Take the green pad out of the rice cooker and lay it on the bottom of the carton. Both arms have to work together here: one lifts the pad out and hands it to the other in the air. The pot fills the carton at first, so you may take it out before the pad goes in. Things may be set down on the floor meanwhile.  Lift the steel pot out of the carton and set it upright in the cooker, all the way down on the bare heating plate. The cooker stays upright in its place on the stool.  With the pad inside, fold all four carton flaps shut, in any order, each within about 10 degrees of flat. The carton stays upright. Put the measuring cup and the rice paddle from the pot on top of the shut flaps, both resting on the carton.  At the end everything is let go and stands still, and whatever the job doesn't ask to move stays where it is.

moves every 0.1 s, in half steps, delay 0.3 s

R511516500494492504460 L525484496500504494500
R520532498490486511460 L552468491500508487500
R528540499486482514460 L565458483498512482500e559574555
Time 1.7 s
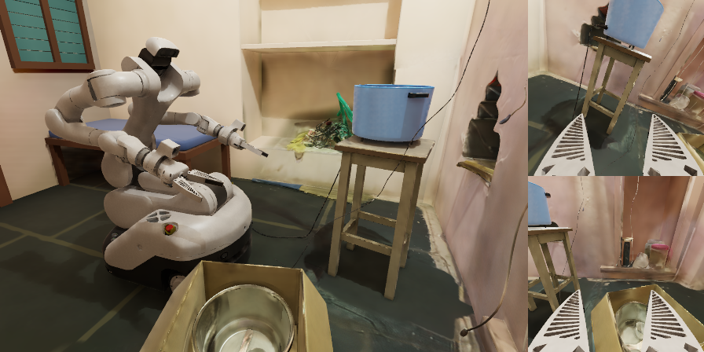C520 R461590453589532468466500406119e315546527 L502593574586538466478468408119e347545619

R519522500491488507470 L544470484498508487500e546542563
R520522498491486507478 L543472486502508488500
R522532497488484511495 L553464487501510485500
R529538497485482512500 L565458485500512483500
R520524498491488507500 L541470485500508489500e551538531
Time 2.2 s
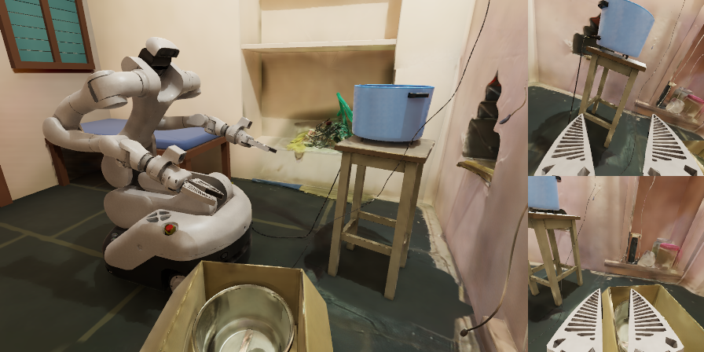C520 R465597453589537475477490403043e316554519 L513586573587529461469471410119e356555627

R518524496492486510500 L543468488499508491500e554534532
R521532495489484513500 L552464491501510490500
R527536495486482514500 L564456487500512487500
R518522496491488507500 L541468487501508492500
R517522493493488508500 L541468491501506492500
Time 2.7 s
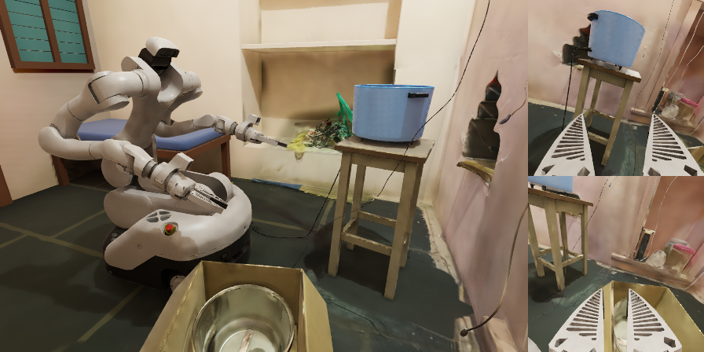C520 R469605452588543482490481402044e318561508 L525579571587521455461474412119e367565632

R520530492491484514500 L551462493501508490500
R525534490488482515500 L563452491500512487500
R518520492490488509500 L540466489501508492500
R517520489492488510500 L539466491502506494500
R519528490491484514500 L549460492502508494500
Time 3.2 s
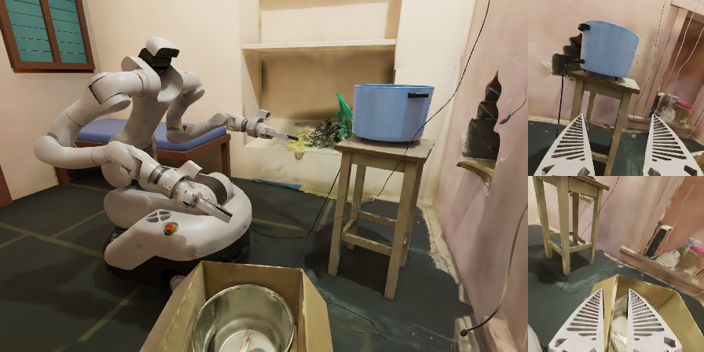C520 R474614451585552491506473404044e324569493 L538570569584514448451478415119e384574636

R522532487490482518500 L561448496503508492500
R515518488492490510500 L538464494502506494500
R515516488492490510500 L538462494502506494500
R513528492492486516500 L547458493501508496500
R517530487491482520500 L558446493502508494500
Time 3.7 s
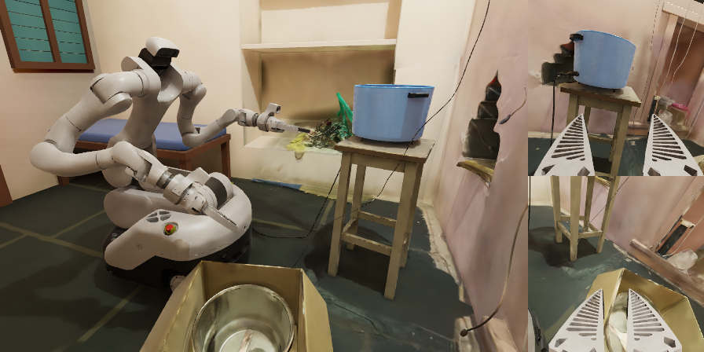C520 R477620449580560496519468407044e330572479 L548562568582511444447482417119e400578639

R514516490494488511500 L538462494501506496500
R512514491494490511500 L537460498503504497500
R508524494494488517500 L545452499503504497500
R511526487491486520500 L556440499503506497500
R510512491493490513500 L536458500
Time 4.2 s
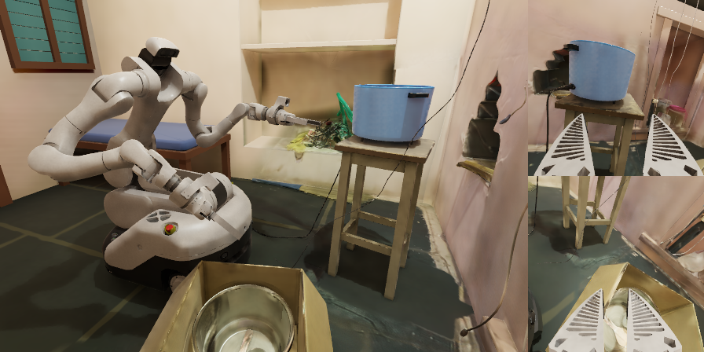C520 R480626446572569500532466412044e338573465 L558553567580510440442484420119e417578642

R508510490495490513500 L534456501503504497500
R501520490496488518500 L543452498
R504518482493488521500 L551440499504504499500
R505508487493492513500 L532458499
R504502482493492513500 L534454501
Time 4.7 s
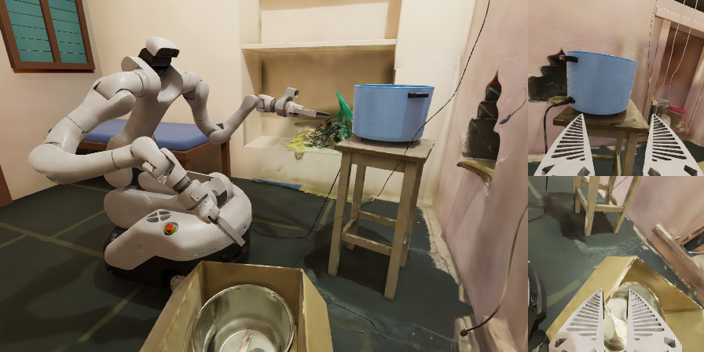C520 R481632444560580503547468418044e349570451 L569542567577511437439487422119e434574644

R492514487495490520500 L540450500504502501500
R495512479492490523500 L548436502506502502500e574438518
R502500482493494513500 L532452505e544452520
R500494477493496513500 L531454507
R483506481495496520500 L537448503504498501500
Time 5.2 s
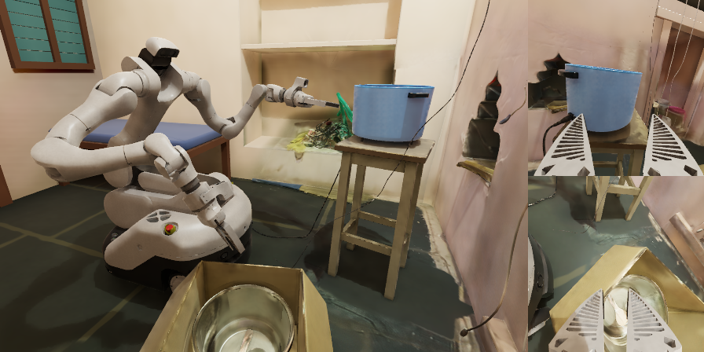C520 R479636442548588504558472423044e358565441 L578532566576513436437488423119e448567645

R484502473494496523500 L545434505506498502500e562426511
R497494478495496513500 L530448506e536438519
R497484473493500513500 L532448511504496501500
R476496479495500520500 L537444505503496503500
R478488467493502521500 L542426507503496503500
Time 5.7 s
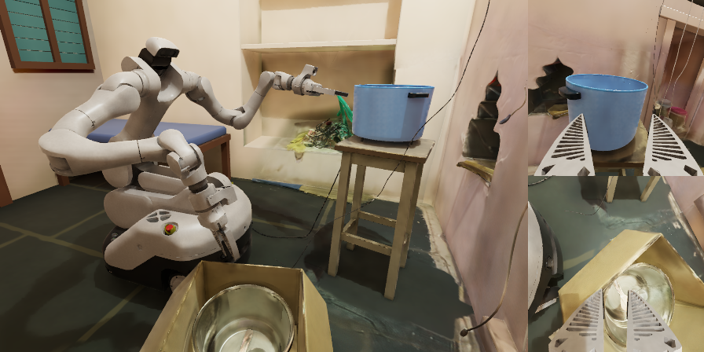C520 R476638438532595501565479427044e370558432 L587520567576517437437490423119e462553647

R495486473493502513500 L527446508e522434516
R494482475494504511500 L528444504499496502500e520430516
R473488475494506517500 L543444505501492504500
R466486471495508521500 L549426500501492504500
R489482477496506511500 L528442499e525438496
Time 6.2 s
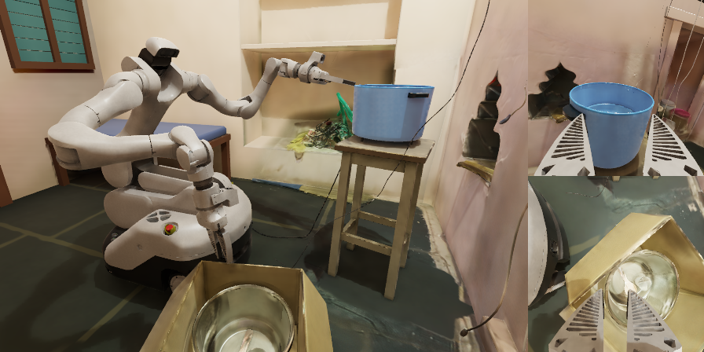C520 R468639435516599498568488428044e378553428 L594510566576522438439488421119e471538648

R512482485e520474486 L530448487499494504500e527438489
R506494496e510478489 L548458483499488510500
R510488491 L553444470496490511500
R506492494 L548454454497490514500e552428442
L548472449498488516500e547426438
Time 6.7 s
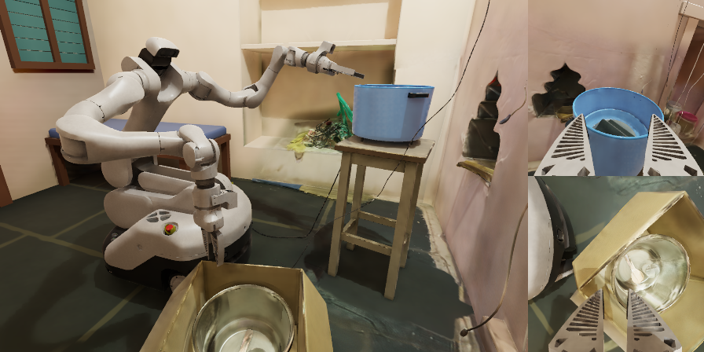C520 R463639432505600496566494425044e383549426 L604502564578527443445486418119e479525644

L544474454497488514500
L528478463497492508500
L517494464501494509500
Re506486494 L518508468503492510500e511456474
Re506484494 L515506469501494509500e507454481
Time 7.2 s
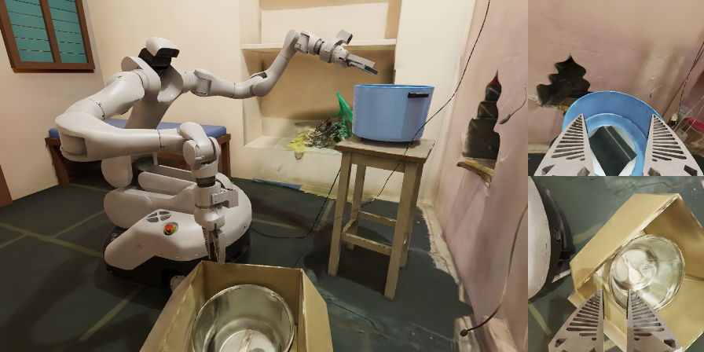C520 R464637431506600495566492425044e383547425 L616497554579536451456478413119e490510630

R509492493 L520492492498492506500
L513494492499494504500
R497502501 L508500484501496504500
L507502487e500474494
L507500487501498503500e497472497
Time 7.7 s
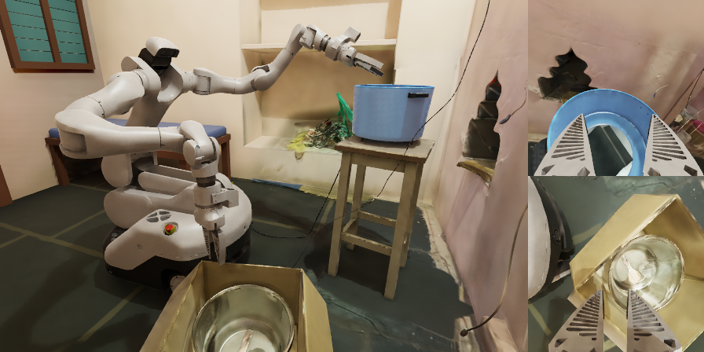C520 R464637431506600495566492425044e384546424 L620499548579543456463476410119e493501623

L510492501499494502500
L509494499
L506500489499498502500
L505502493e497480497
L503498497e495482502
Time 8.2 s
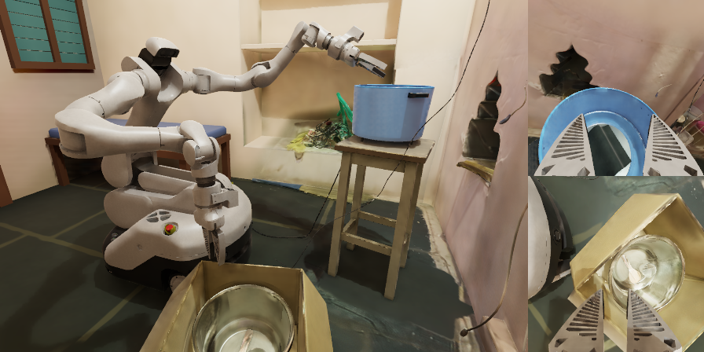C520 R464637431506600495566493425044e384546424 L622500546578546458466476409119e494497621

L505488510
L501490504
hold
hold
hold
